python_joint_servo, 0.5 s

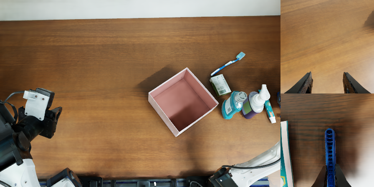R joints -55 125 85 -40 -24 -48, 311 -570 18, 43 9 -90, -4 -99 -12, 8. L joints 31 48 55 -62 35 40, 224 272 250, 70 -24 -68, -32 -95 0, 35. Camera -1 7 920, 37 0 -93, -1 -100 -1
right.servo_j([-0.959, 2.177, 1.485, -0.702, -0.415, -0.836])
right.gripper.move(0.008)
left.servo_j([0.547, 0.834, 0.958, -1.076, 0.610, 0.706])
left.gripper.move(0.035)

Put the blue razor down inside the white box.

right.servo_j([-0.959, 2.119, 1.552, -0.822, -0.410, -0.838])
right.gripper.move(0.000)
